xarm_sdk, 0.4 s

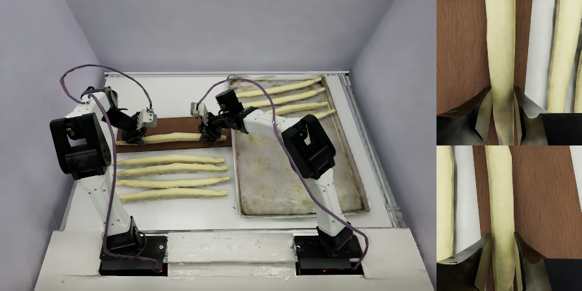R 399 102 50, 6 83 -56, 100 -5 3, 28. L 387 324 49, 6 -58 -81, -99 -12 2, 27. Camera -109 45 859, 50 -1 -87, -1 -100 1
right.set_servo_cartesian([398.8, 101.9, 50.3, 177.1, -56.2, 89.3])
right.set_gripper_position(277)
left.set_servo_cartesian([386.5, 323.6, 48.7, 178.5, -35.7, -82.0])
left.set_gripper_position(270)

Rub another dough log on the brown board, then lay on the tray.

right.set_servo_cartesian([398.3, 106.6, 56.4, 177.6, -56.9, 88.6])
right.set_gripper_position(125)
left.set_servo_cartesian([385.3, 327.3, 55.8, 180.1, -35.0, -84.0])
left.set_gripper_position(119)
